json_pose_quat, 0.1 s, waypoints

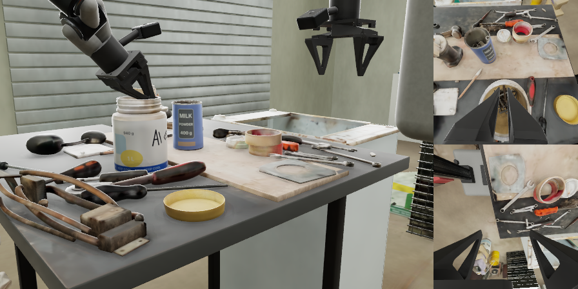R 298 -176 202, -1 0 -100, 100 2 -1, 89. L 497 147 149, 5 -68 -74, -100 -9 0, 14. Camera -194 450 221, 81 -55 -22, -56 -83 0
{"right": {"position": [0.298, -0.176, 0.202], "rotation": [0.004, -0.701, -0.713, 0.002], "gripper": 0.089}, "left": {"position": [0.497, 0.147, 0.149], "rotation": [0.247, 0.687, -0.629, 0.266], "gripper": 0.014}}

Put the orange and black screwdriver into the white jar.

{"right": {"position": [0.296, -0.175, 0.201]}, "left": {"position": [0.492, 0.183, 0.176], "rotation": [0.248, 0.687, -0.629, 0.265], "gripper": 0.015}}
